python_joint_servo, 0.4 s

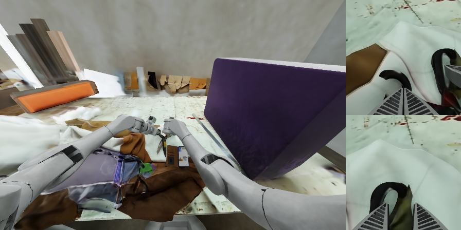R joints -20 16 -24 -65 41 -45 -53, 705 37 90, 64 -3 -77, -12 -99 -6, 35. L joints 12 44 46 -93 -71 52 20, 689 154 106, 60 -24 -76, -36 -93 0, 0. Base. Camera 56 24 711, 83 0 -55, 0 -100 0
right.servo_j([-0.340, 0.272, -0.411, -1.138, 0.711, -0.780, -0.930])
right.gripper.move(0.035)
left.servo_j([0.213, 0.769, 0.800, -1.624, -1.236, 0.904, 0.350])
left.gripper.move(0.000)
base.move(0.000, 0.000, 0.000)

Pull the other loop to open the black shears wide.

right.servo_j([-0.369, 0.354, -0.371, -1.102, 0.691, -0.649, -1.052])
right.gripper.move(0.000)
left.servo_j([0.211, 0.765, 0.805, -1.613, -1.228, 0.901, 0.346])
